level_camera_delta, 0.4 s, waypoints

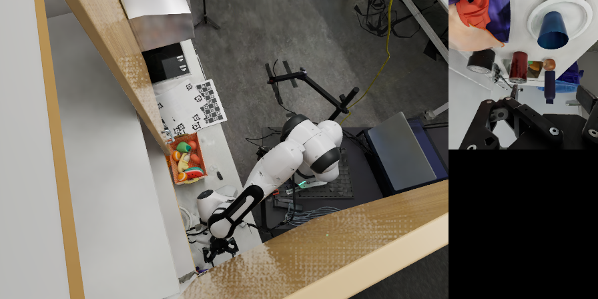R 0 1243 -79, 22 60 -77, 94 6 32, 87. Camera 1474, 0 94 33, 100 0 0

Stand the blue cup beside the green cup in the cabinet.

R534638460502476493501
